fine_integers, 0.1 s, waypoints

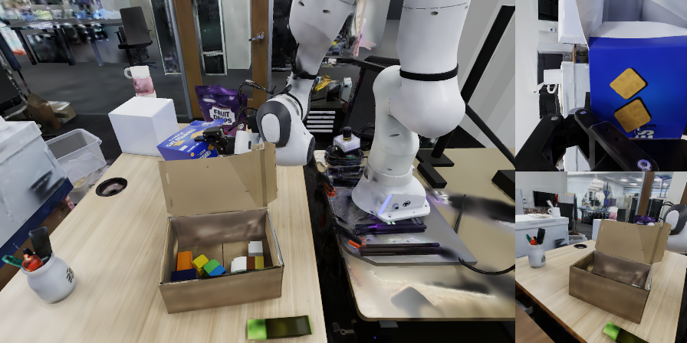R 539 -85 112, 88 -40 -25, -26 2 -97, 71. Camera 370 591 537, 0 -80 -60, -100 0 0
53868,-8463,11226,-12105,16966,-13995,7128

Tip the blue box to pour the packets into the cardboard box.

53980,-8474,12818,-12108,16950,-14034,7153
